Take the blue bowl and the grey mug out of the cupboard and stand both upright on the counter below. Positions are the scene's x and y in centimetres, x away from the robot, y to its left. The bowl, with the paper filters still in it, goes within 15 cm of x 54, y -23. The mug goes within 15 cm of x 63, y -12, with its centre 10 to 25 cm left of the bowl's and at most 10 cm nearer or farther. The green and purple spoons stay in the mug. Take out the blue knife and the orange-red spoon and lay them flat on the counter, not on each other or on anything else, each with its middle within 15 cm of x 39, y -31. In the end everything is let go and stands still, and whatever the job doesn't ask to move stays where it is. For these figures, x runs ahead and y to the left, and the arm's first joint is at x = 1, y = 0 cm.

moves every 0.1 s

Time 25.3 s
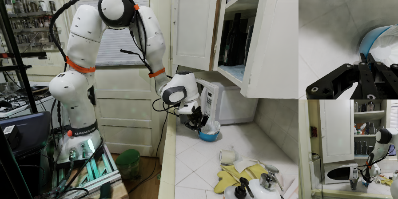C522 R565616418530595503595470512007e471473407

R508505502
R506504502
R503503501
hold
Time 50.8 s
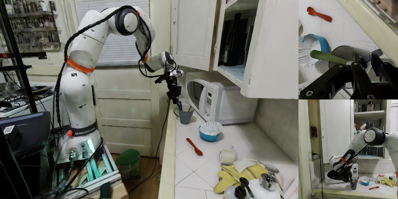C522 R542594471513580441452557567025e466477434

R502502498501498498500
R502500497
R502497497
R501496498
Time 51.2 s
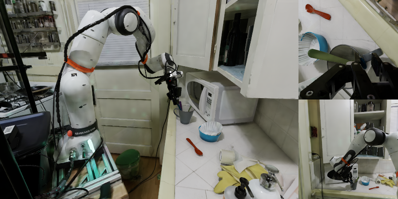C522 R543595470515580442452557567025e466476434

R500496499
R499496499
R499498500
hold
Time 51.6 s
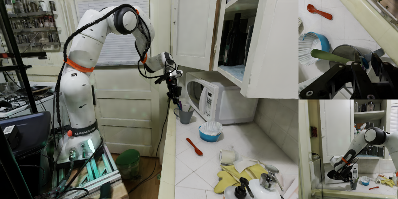C522 R543594470515580442452557567025e465476433

hold
hold
hold
R500501501500500500476
R500501501500500500476
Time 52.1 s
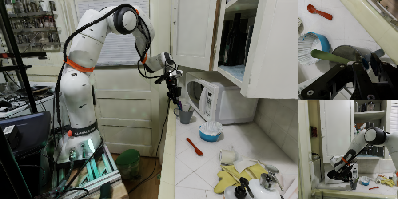C522 R543594470515580442452557567018e465475433

R500501501500500500478
R500501501500500500488
R500501501500500500493
R500501501500500500493
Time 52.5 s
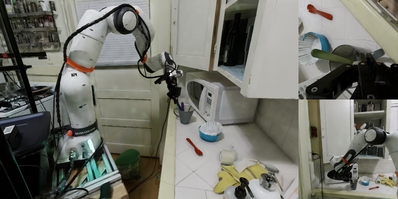C522 R543594470515580442452557567008e465475433

R496492505500500500493
R491484509
R485471514
R478460518
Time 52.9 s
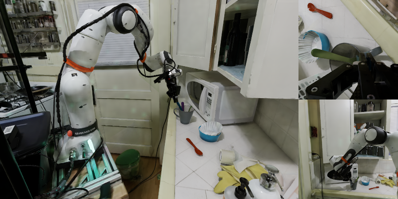C522 R542591472517580443452558566008e463474433

R469444522
R463433525
R461428527499502503493
R462428526499502503493
